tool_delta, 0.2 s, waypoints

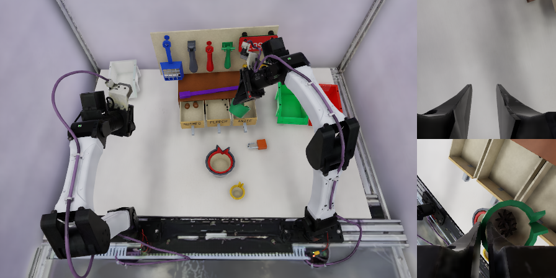R 75 729 557, -73 67 16, 66 61 43, 8. L -291 756 479, 19 71 68, 97 0 -26, 28. Camera 957, -2 87 49, 100 3 0

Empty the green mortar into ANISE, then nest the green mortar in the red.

R510488496499503499492 L500500500500500500501
